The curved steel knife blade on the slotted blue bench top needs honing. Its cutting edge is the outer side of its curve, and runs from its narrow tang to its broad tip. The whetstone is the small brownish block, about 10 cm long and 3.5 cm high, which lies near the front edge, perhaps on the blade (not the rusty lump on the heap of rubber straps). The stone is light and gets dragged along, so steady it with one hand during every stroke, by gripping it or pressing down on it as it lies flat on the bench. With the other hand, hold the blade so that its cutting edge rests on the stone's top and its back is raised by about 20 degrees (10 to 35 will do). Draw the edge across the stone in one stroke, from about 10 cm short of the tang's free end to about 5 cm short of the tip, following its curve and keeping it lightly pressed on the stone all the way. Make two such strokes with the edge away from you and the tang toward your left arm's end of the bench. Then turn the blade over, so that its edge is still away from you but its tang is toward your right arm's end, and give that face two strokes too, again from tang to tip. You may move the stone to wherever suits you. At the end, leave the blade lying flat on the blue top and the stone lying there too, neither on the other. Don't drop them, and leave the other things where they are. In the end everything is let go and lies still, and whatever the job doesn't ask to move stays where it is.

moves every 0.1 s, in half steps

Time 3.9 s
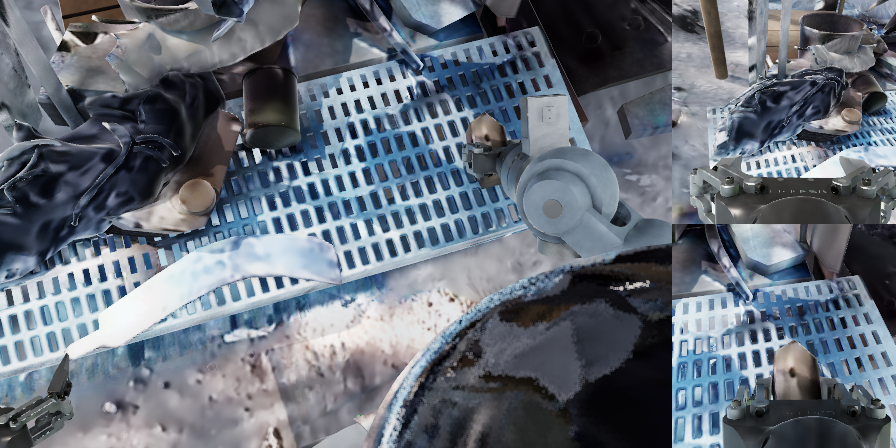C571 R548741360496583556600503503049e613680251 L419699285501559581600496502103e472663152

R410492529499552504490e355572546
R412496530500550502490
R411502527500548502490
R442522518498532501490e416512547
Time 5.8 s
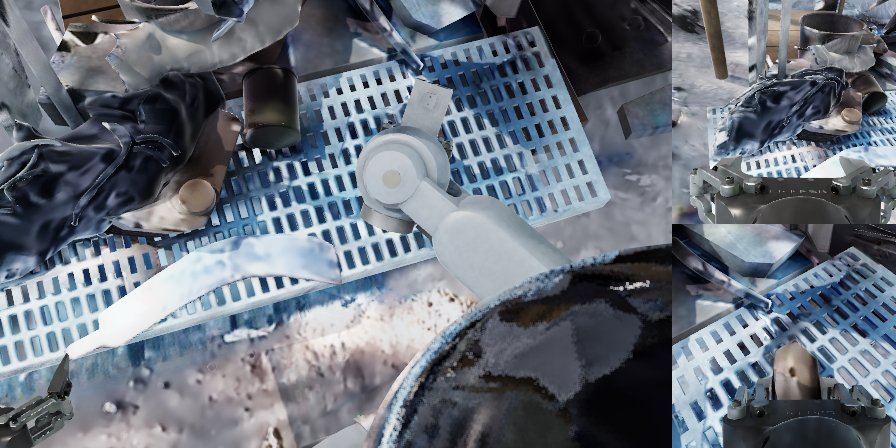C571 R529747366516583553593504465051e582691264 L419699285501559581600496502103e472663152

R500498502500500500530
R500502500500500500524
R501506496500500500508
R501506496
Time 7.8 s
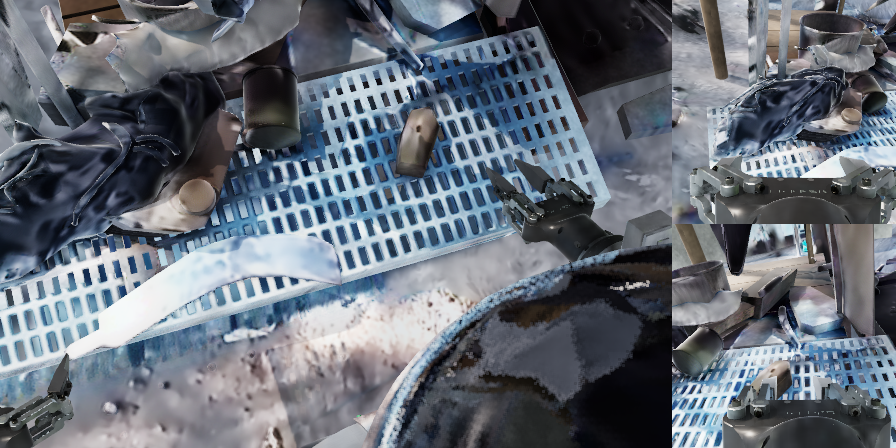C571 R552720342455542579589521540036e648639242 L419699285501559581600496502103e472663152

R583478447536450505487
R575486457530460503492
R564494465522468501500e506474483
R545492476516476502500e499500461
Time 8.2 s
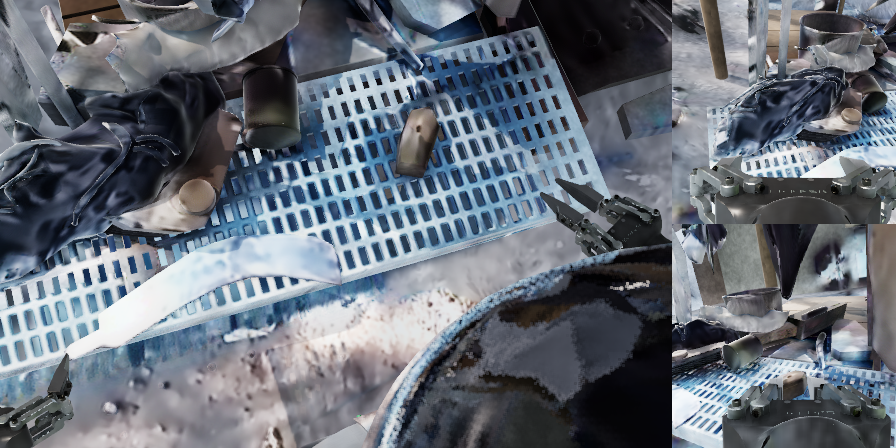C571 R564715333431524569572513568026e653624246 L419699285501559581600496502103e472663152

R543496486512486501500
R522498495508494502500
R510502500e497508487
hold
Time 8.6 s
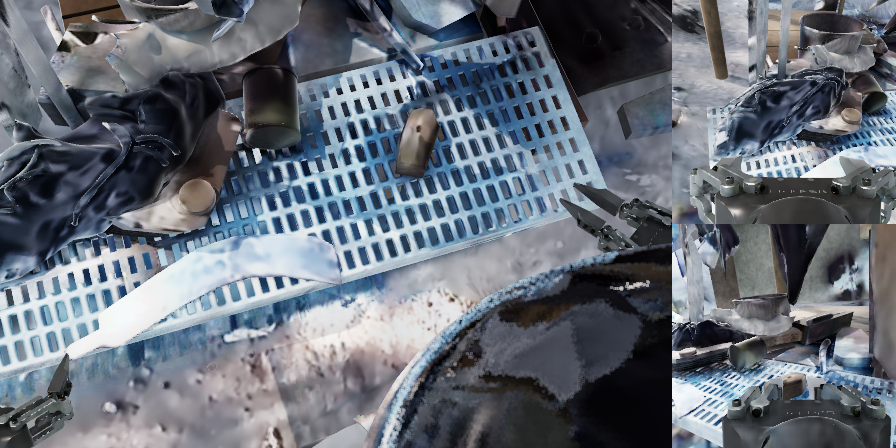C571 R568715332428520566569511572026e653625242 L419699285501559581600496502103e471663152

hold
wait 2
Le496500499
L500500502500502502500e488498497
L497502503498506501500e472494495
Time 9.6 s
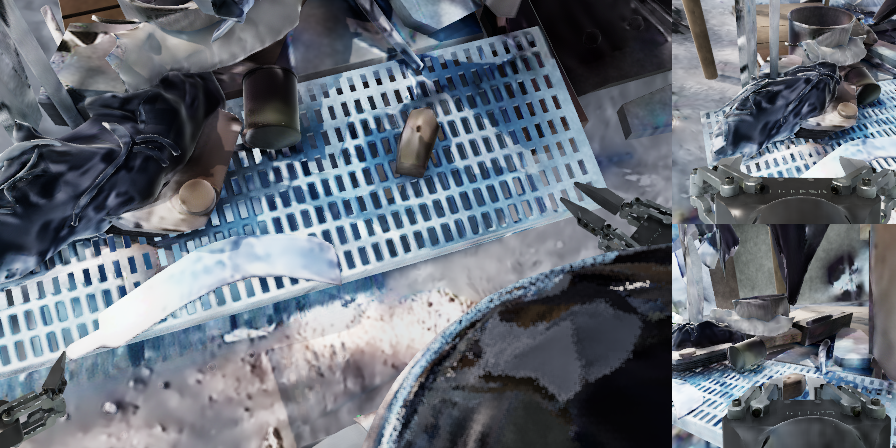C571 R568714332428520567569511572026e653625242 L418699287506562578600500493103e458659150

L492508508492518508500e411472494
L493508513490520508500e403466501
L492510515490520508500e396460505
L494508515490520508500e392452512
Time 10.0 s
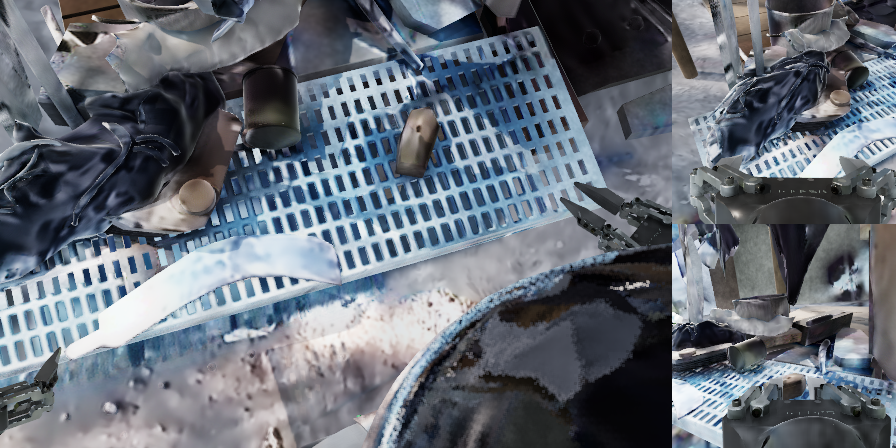C571 R568714332428520567569511572026e653625242 L417700290513567573597505478103e437652150

L494510515487522509500e388444520
L495510519485524511500e383440533
L497510522485524511500e384434545
L498510524484526513500e385426556
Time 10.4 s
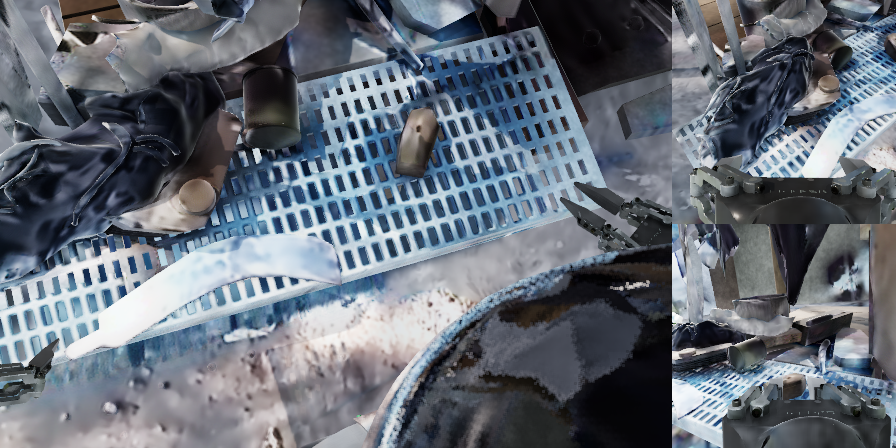C571 R568714332428520567569511572026e653625242 L417701295520575563591509461103e414639158

L500512525484526513500e390422569
L503512528483526512500e397418582
L507514531482528514500e404416598
L510514533482528514500e415414609
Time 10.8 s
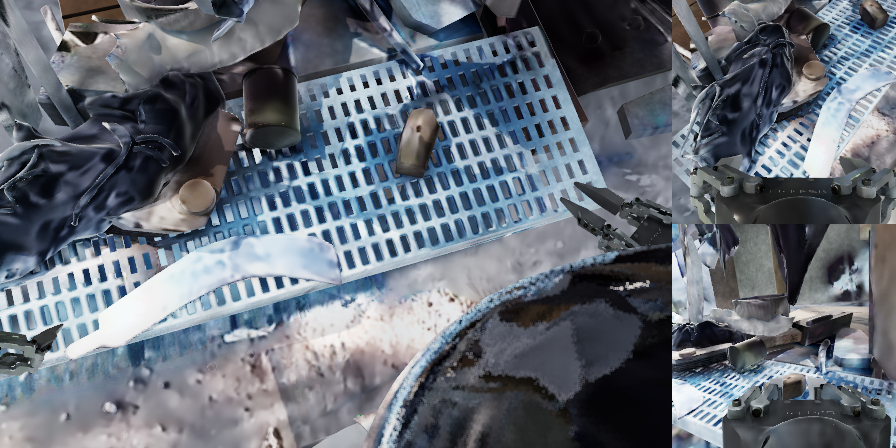C571 R568714332428520567569511572026e653625242 L419703301524584549581511442103e393622176

L517516533482526514500e427412618
L520516536484526515500e441414628
L526516537484528517500e456418635
L532518539484528517500e470424645
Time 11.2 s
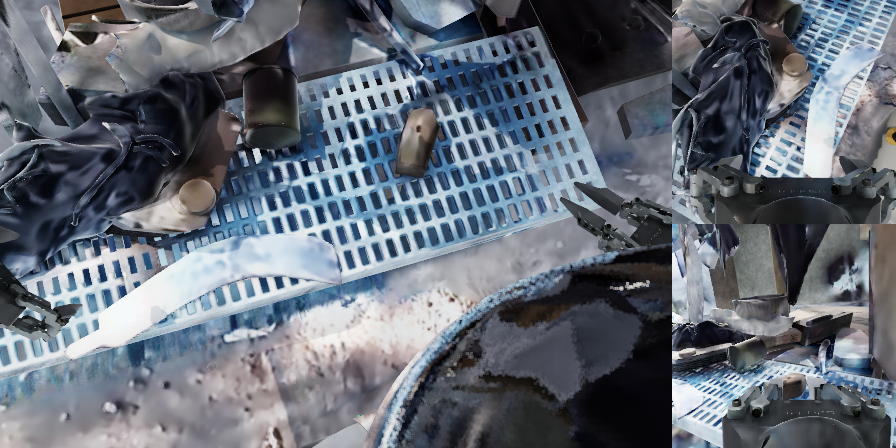C571 R568714332428520567569511572026e653625242 L425706308523591534566511426103e382605203

L534518539484526517500e486424647
L536520538485526517500e502430649
L543522535485526517500e517438646
L550524531486524515500e530446644
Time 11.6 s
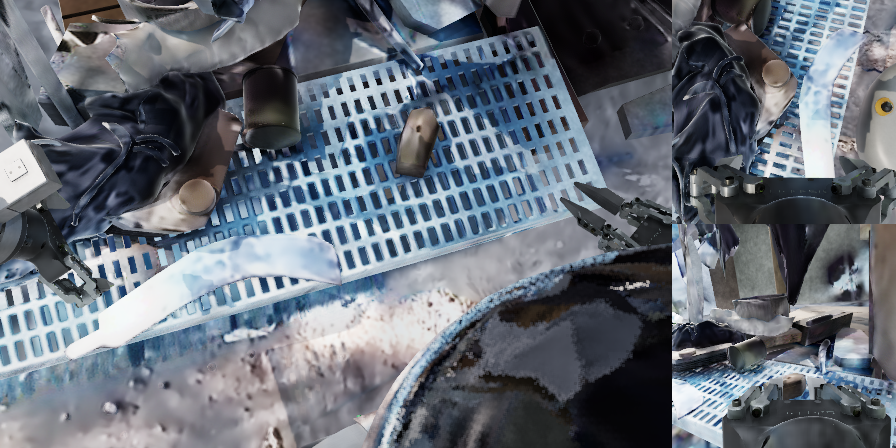C571 R568714332428520567569511572026e653625242 L434710316518596519549508413103e383591233

L554526532488524516500e544454639
L557528529490524516500e553462633
L560528523490524514500e564468625
L561528519490522514500e570474614
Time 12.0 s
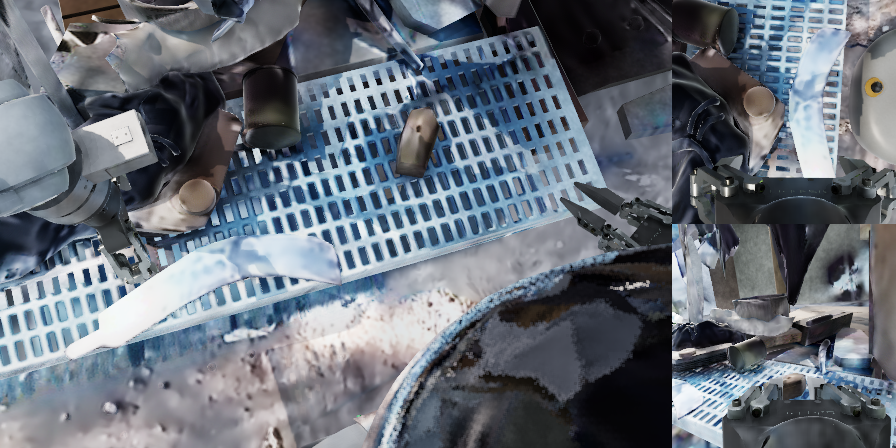C571 R568714332428520567569511572026e653625242 L447715321510599509533506406103e394583260

L562528517492522515500e575480605
L563528514495522513500e577486595
L560526509495518511500e576490583
L556526506496518509500e577494573
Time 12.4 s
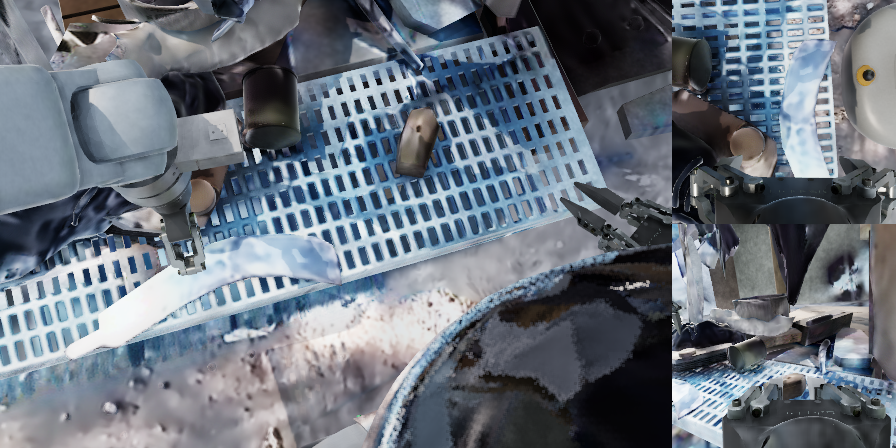C571 R568714332428520567569511572026e653625242 L460720323503600504518504402103e410580279

L552524505496516509500e573498563
L549522502496514509500e567500554
L545520501496512507500e561502544
L539516499499510506500e551502533
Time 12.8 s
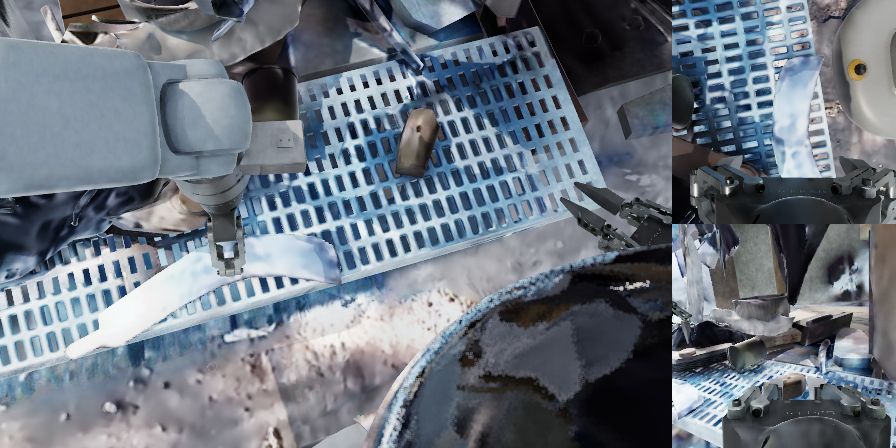C571 R568714332428520567569511572026e653625242 L470724323497600501508501400103e423580289

L531512501499508504500e541502525
L521510499500506502500e531502518
L512506501e518500511
L504504499e507502504
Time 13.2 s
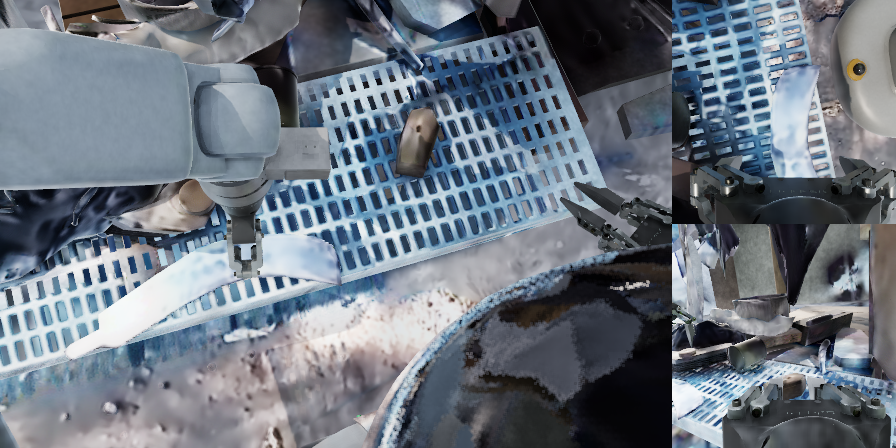C571 R568714332428520567569511572026e653625242 L474726323496600501505501400103e428580293

hold
hold
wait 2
L500518500500502502473
L500536500500502502473
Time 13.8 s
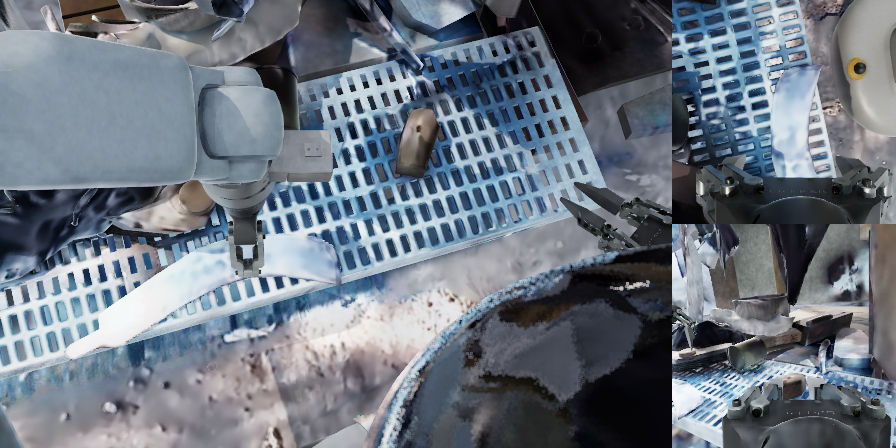C571 R568714332428520566569511572026e653625242 L474728323496600501504501400089e429582294

L496568499500502500480
L494590500500500500494e524560529
L494582499e527554525
L495560503
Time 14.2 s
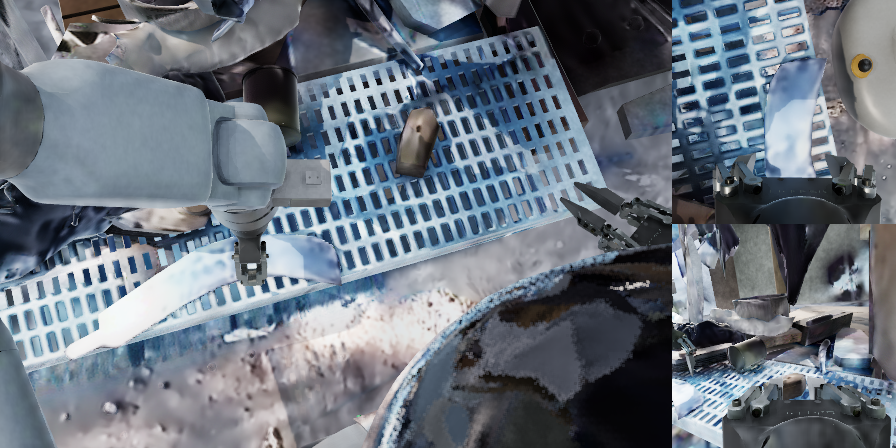C571 R568714332428520566569511572026e653625242 L474743323496600501504501400077e433592298

L497538505
L498526501
L499512504500502500463
L497504503500502500463
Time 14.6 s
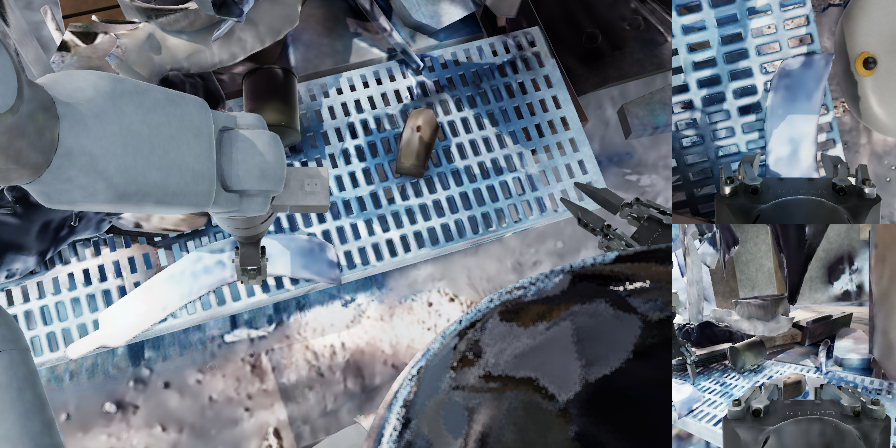C571 R568714332428520566569511572026e653625242 L473748323496600501503501400063e434596299

L500500502500500500473
L500500498500500500482
L500498498500500500482
L500500498500500500482
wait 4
L516496500
L530492503
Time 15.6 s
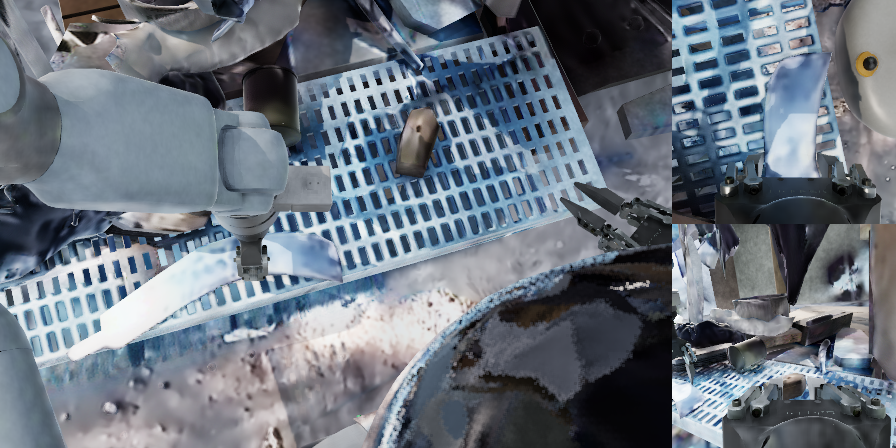C571 R568714332428520566569511572026e653625242 L475747323495600501504501400059e435596300

L559494511
L572498516
L564504516
L545508517
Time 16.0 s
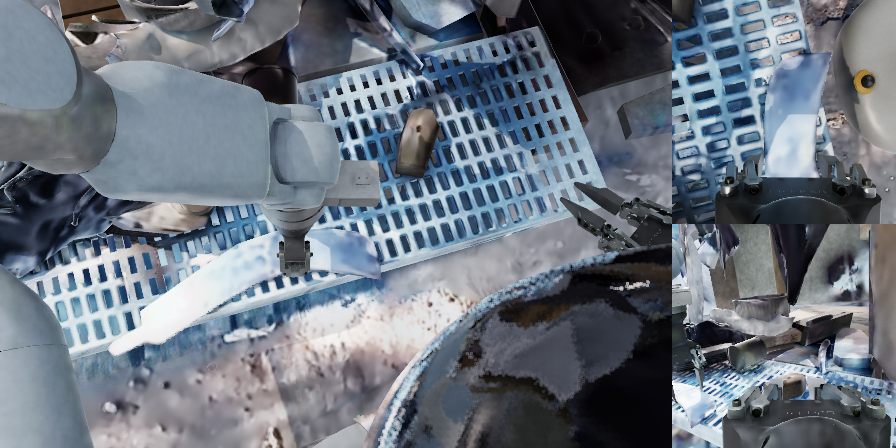C571 R568714332428520566569511572026e653625242 L487748324495600500503501400059e441598302

L519504513
L510500511
L502498507
L502498507
L503498505
L503498505
L503498505
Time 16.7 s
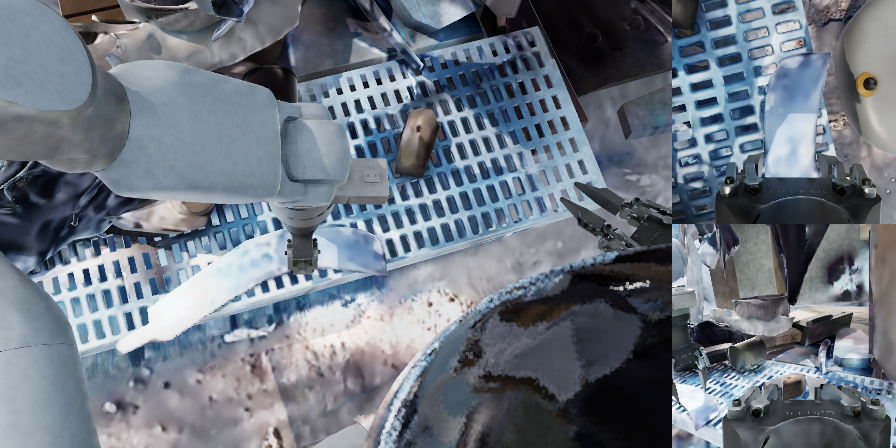C571 R568714332428520566569511572026e653625242 L489748325495600501503501400059e443600303

L503498505
hold
hold
L500500502500500500520
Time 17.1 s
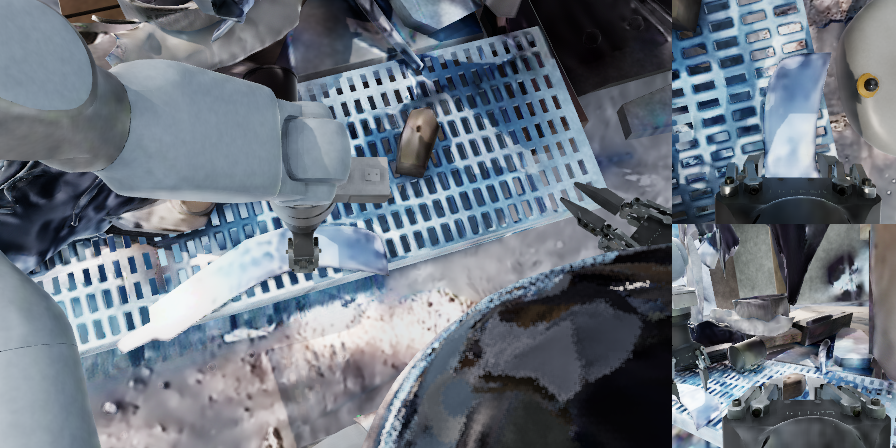C571 R568714332428520566569511572026e653625242 L489748326496600501503501400059e443600303

L500500502500500500520
L500500500500500500516
L499502496498500500505
L499502496
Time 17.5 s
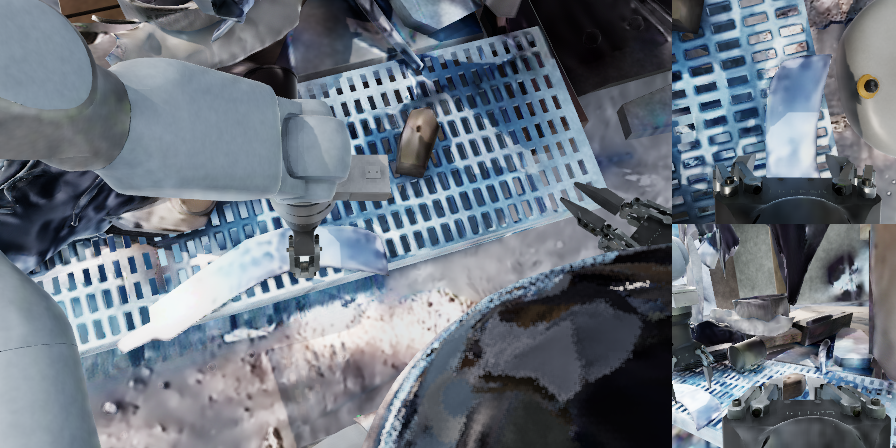C571 R568714332428520566569511572026e653625242 L489748326496600501503501400077e443599303

hold
hold
L490488498500494500500
L483474496500490500500
L453478490502474500500
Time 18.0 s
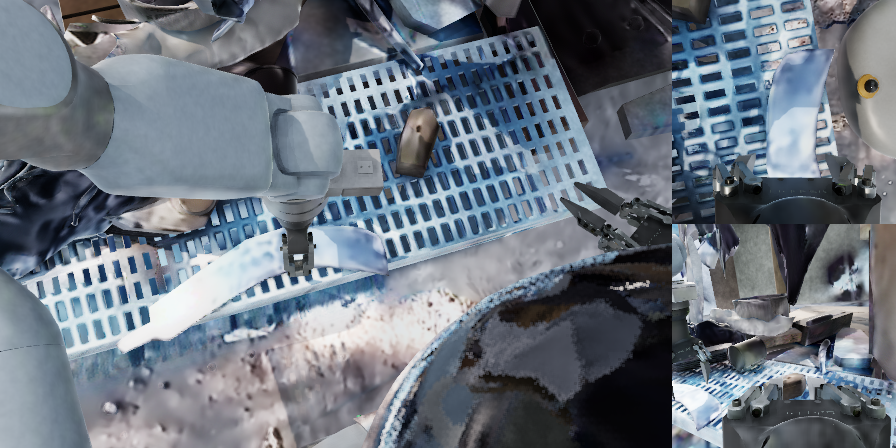C571 R568714332428520566569511572026e653625242 L486745326496600501510502401077e440597302

L432490483502458499500
L435498478500464500500e455484481
L459498482498474500500e488476491
L481494493500490500500
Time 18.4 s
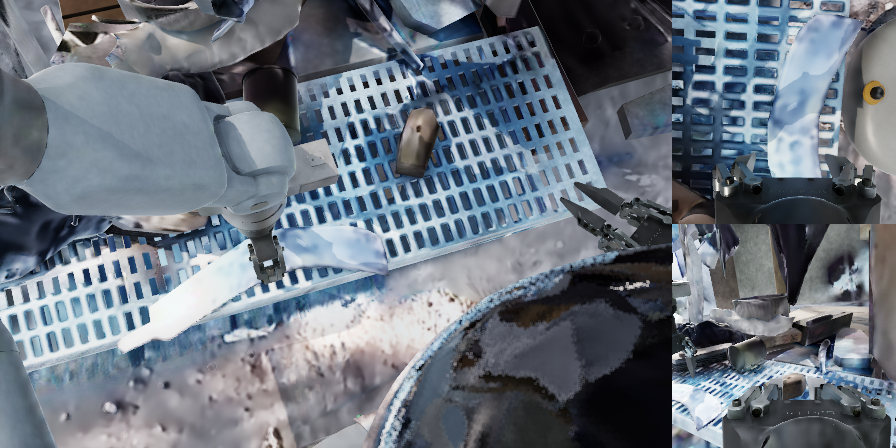C571 R568714332428520566569511572026e653625242 L475744323496600501533502406077e431595298

L490498498
hold
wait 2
L501508496
L501518496
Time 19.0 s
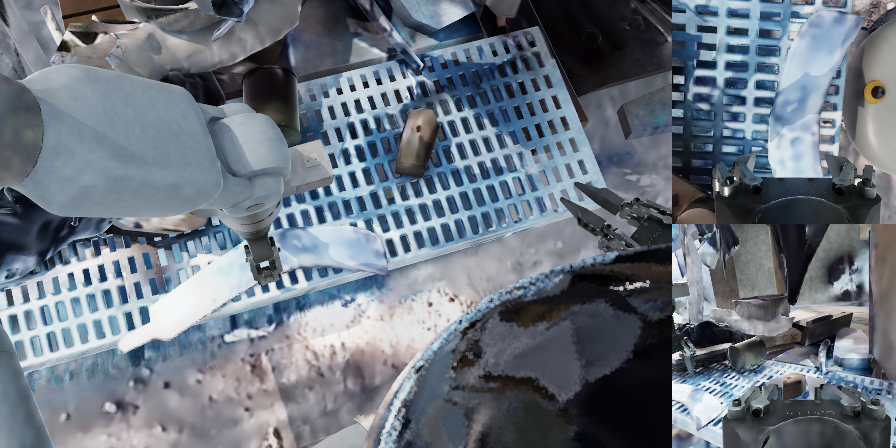C571 R568714332428520566569511572026e653625242 L475745323496600501533502406077e431595298

L501522494500498500500
L500518498e524500510
L502510499500498500460e524492510
L497500505500500500460
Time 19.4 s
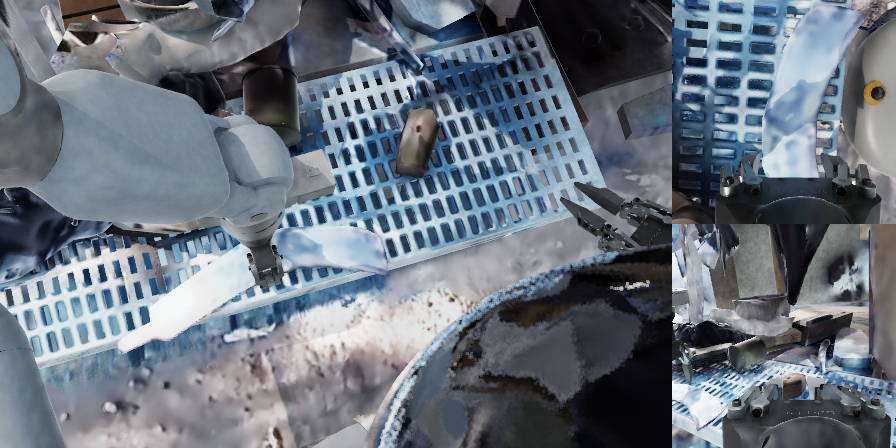C571 R568714332428520566569511572026e653625242 L475748322496600501534502406063e434596300

L497498503500500500470
L498502500500500500477
L498502500500500500477
L498500500500500500477
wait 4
R495500503509498490500 L506482501
R491500504519494482500 L514464503
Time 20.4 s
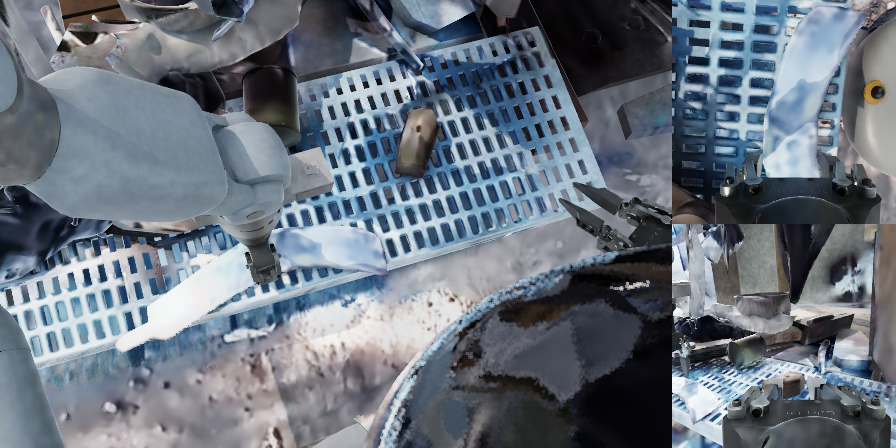C571 R567715332428521566568504573026e652626240 L475746322496600501534502406060e434594299

R483496510534492469500e481546434 L543434517501492494490
R479496517548490456500e470564412 L569414530503486488490
R479490528558490450500 L592414544505480479490e512446493
R474488529563486446500 L605424549504474474490e514460495
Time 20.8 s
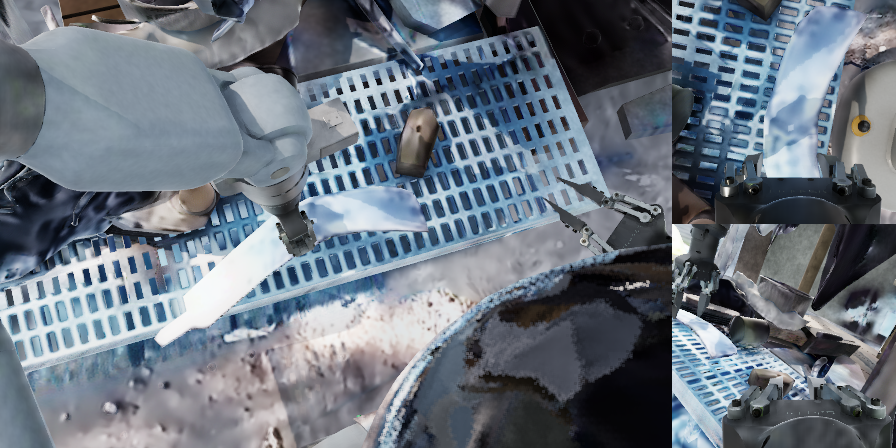C571 R563716334428522566553455572026e647636227 L489731327506600501546498411060e434586298

R472488528565486446500 L612440555507474473490
R473488526565486446500e466556465 L617452560507472471490
R473488526563486446500 L620466557505468470490
R473488526563486448500 L622474557505468470490e515534514
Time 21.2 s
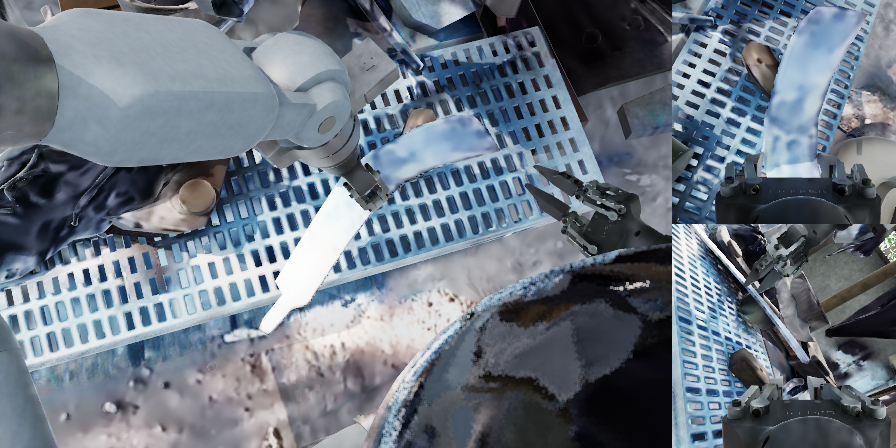C571 R557715338429520568516411543026e641646221 L512723338525597508564490423060e435589299

R471488526563486446500 L618482554505472472490e519542515
R470494521561486445500 L611486550506474475490
R468492519558484449500 L583490539505480481490
R471492517555486454500 L562490526502488484490
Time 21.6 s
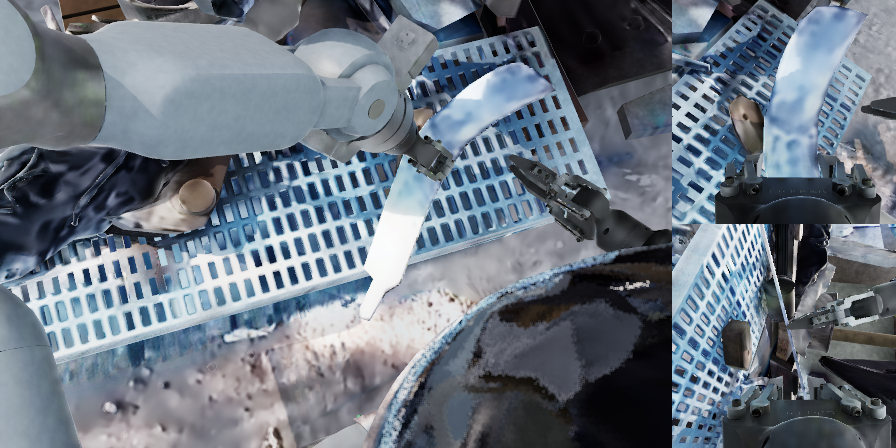C571 R552714342430518569474404499026e639651222 L530722345537592516573482434060e438597301

R480492514539490466500 L533492518502494492490e492532500
R487496509524494477500 L516492510e486526499
R493496504513496489500 L509490504
R494496500 L509490506
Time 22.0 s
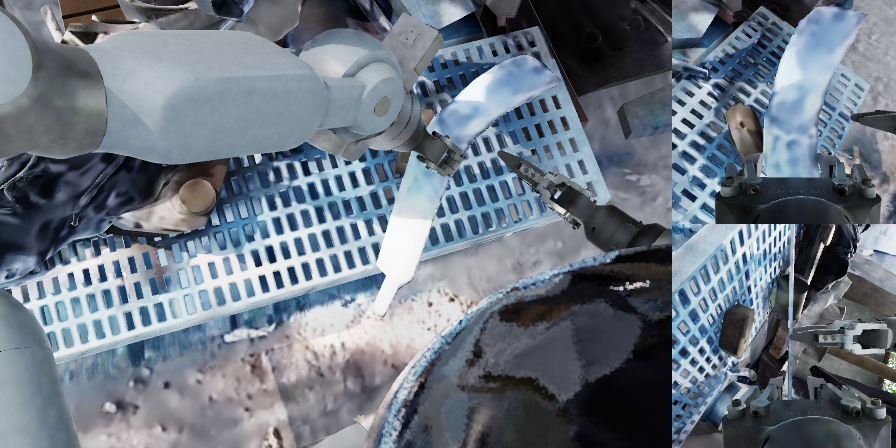C571 R549713344429517569461410483026e639652224 L532722347538591517574481436060e437601301

L509490504
L509490504
L507494504
L503496503
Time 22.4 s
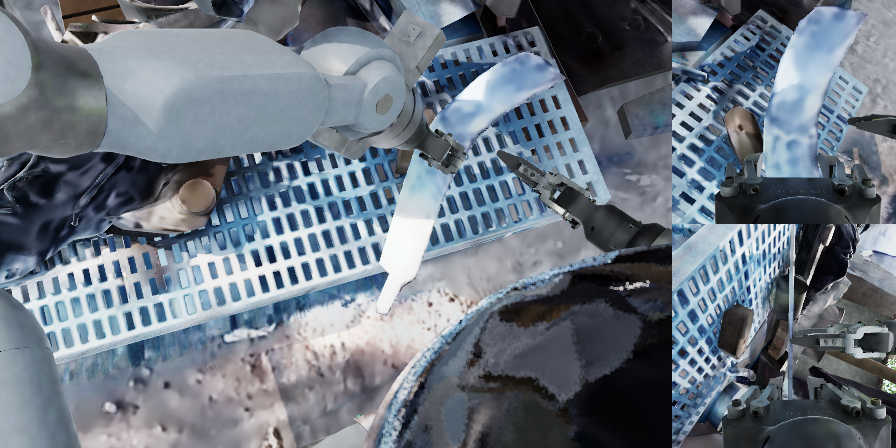C571 R549713344429517569461410482026e639652224 L533721347539591517574481436060e437601301

L501496502
hold
hold
hold
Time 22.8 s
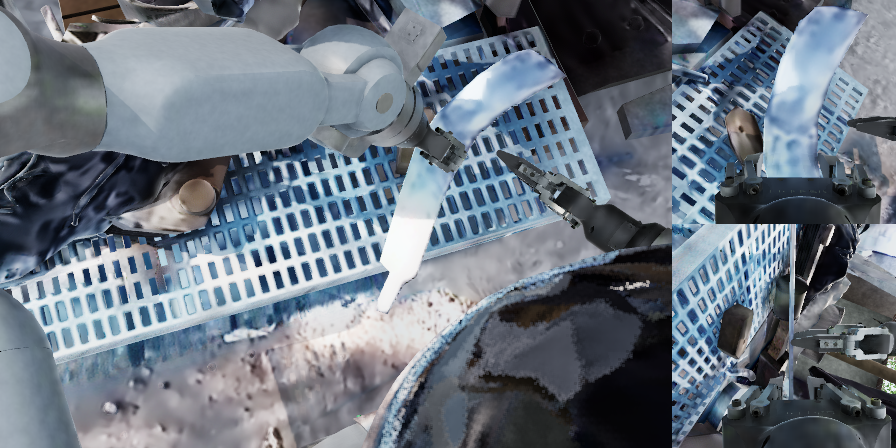C571 R549713344429517568461410482026e638653225 L533721347539590518574481435060e437601301

hold
R485504517
R469510532
R448514551
R435518562
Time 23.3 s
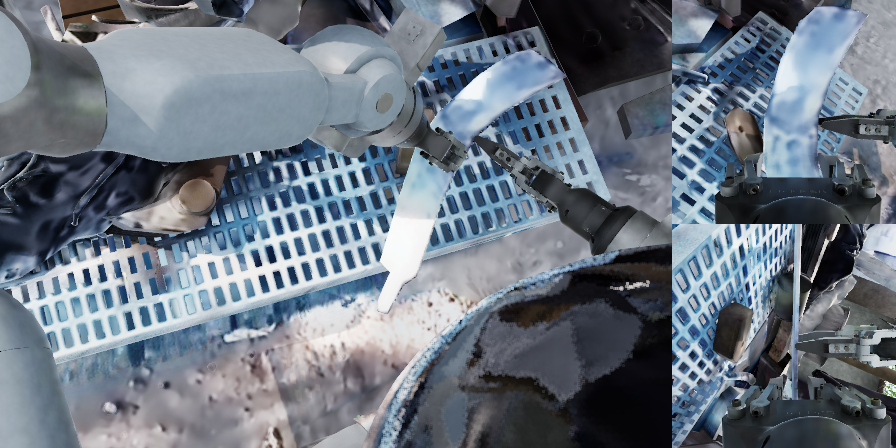C571 R541716351429518568460410482026e635660230 L533721347539590518574481436060e437601301

R450510551500500502490
R469506532498500501490
R486508513498500500477
R495502503500500502482
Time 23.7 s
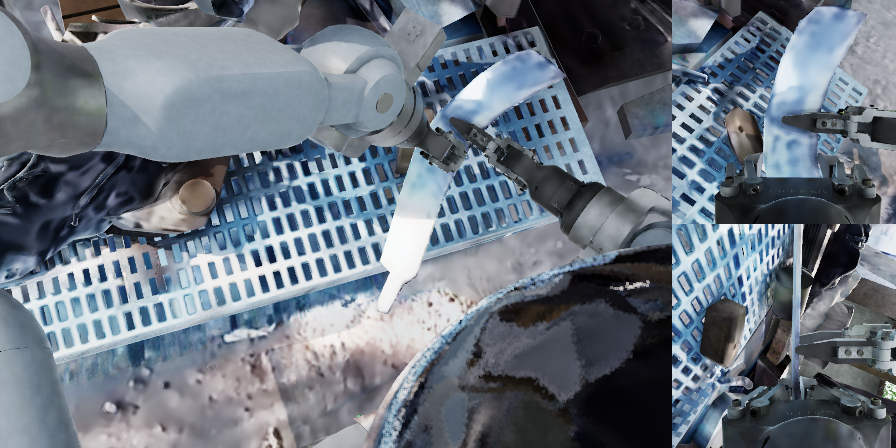C571 R536717357429517568461410482007e631666235 L533721347539590518574481436060e437601301

R500502500500500502491
hold
hold
hold
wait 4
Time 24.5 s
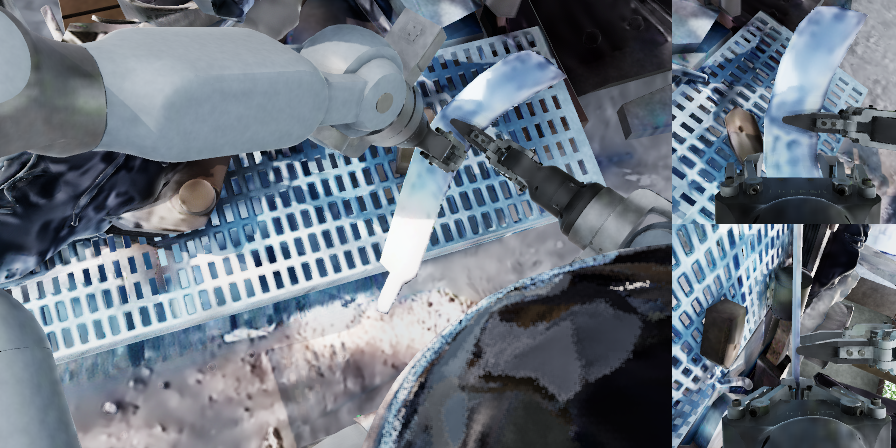C571 R536717357429517568462409483004e630666235 L533721347539591518574481436060e437601301

L502500500500500500515
L502500500500500500515
L500502500500500500512
R496492499 L496506499
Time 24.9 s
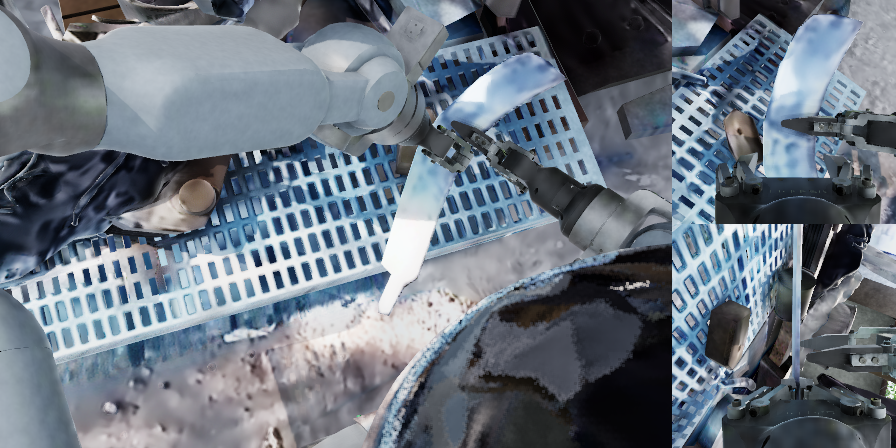C571 R536718357429518568461409483004e630666235 L534720348539590518574481435073e437600301

R496492499 L496506499
R498494500 L499504498
L499504498
L493488496
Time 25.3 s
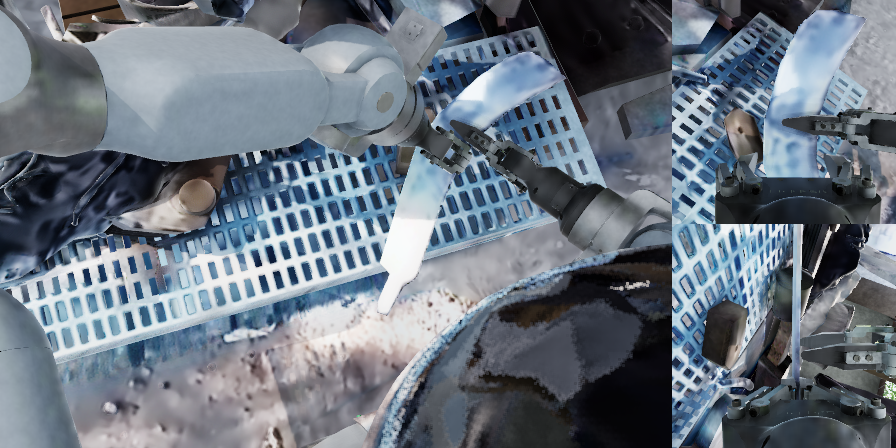C571 R536717357429517568461409483004e630666235 L533721347539590518574481436073e436600301

L487472495
R513502507498508501497 L473456510513504497500
R526504513493516502497 L465450526524508496500
R550514523488532505497 L473500549534512494500
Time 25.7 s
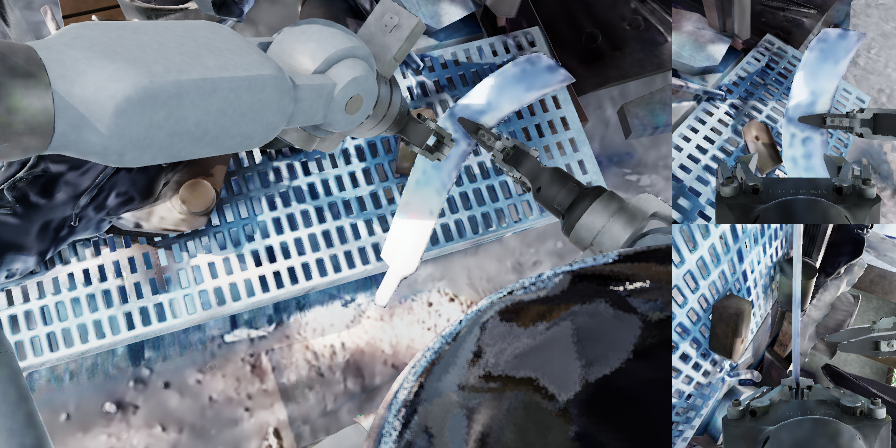C571 R540718359435519574462408490004e629667232 L528713353542586528571488430073e430597298

R566518531485542509497 L488544573545514493500e475568494
R575530531483546510497 L487582552532510494483e484594498
R578532534483548510497 L486588540522504495483
R572540532483546510497 L492566525513502499467
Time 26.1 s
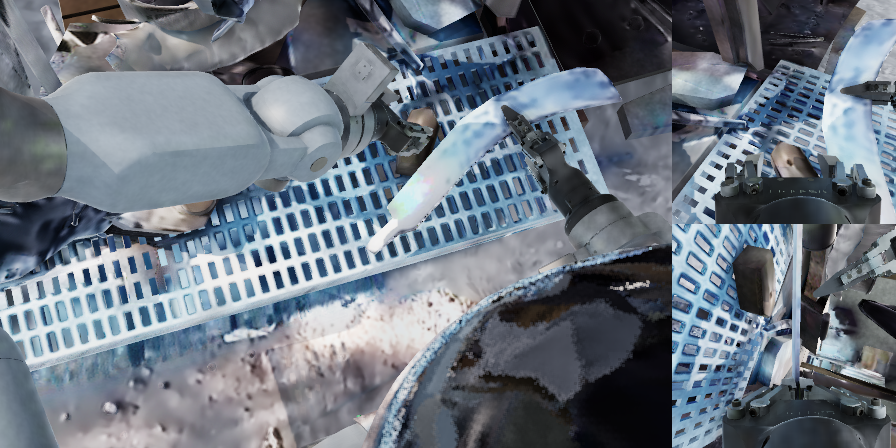C571 R556725366462525589469406513004e621672224 L526727363548576543565502424056e428611298

R566544531485542509497 L494550507502500500476
R548536524490530506497 L499520506502500499460e497526495
R534526519493520504497 L497508503500500500470e491518494
R516514510497510503497 L497500503500498500481
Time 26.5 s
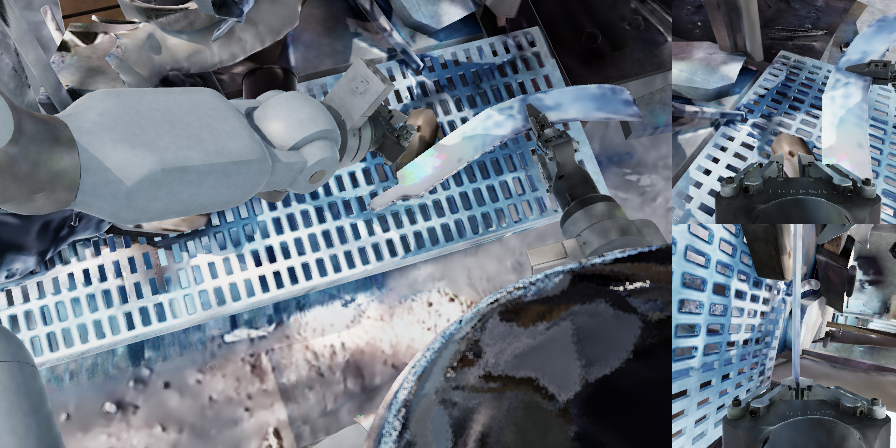C571 R565732369479530593477406525004e614676222 L526732363548576544565503424014e429616297

R507504506 L499496506500500500494
hold
L498498501
R499498504 L498498501
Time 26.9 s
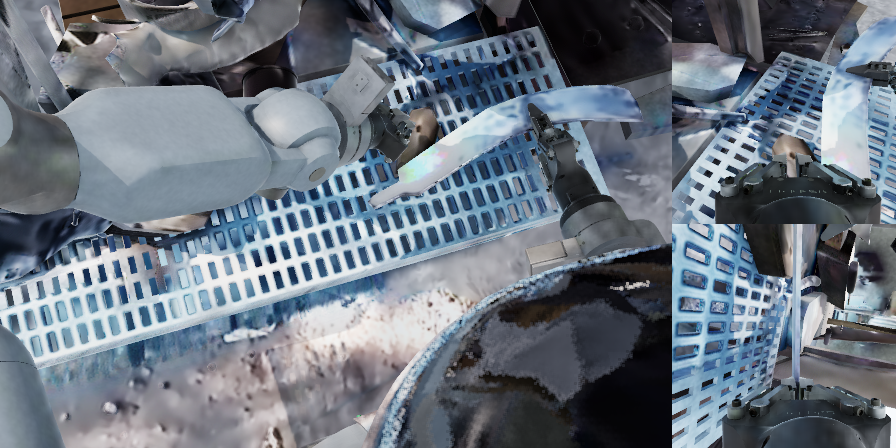C571 R565732370480530593477406525004e613677222 L526732364548576544565503424010e429616297

hold
hold
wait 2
L523520516
L545540534
